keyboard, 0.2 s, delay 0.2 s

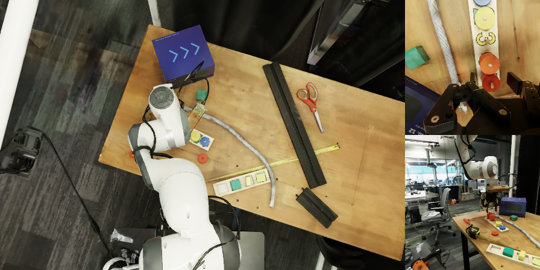R -109 1296 276, 2 100 2, -56 2 -83, 56. Camera 1374, 0 99 17, 100 0 0

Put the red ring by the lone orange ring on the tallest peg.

> d19 s19 e8 x1
